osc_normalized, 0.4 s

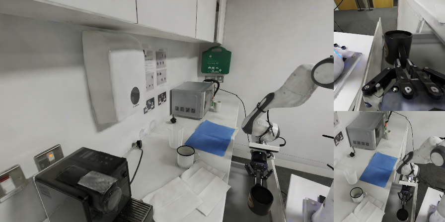R 289 38 -43, -24 84 -48, 97 26 -2, 18. Camera 221 785 563, 61 -71 -34, -76 -65 -2

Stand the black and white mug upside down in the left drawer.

[0.003, 0.005, -0.277, 0.000, 0.000, 0.000, 1.00]
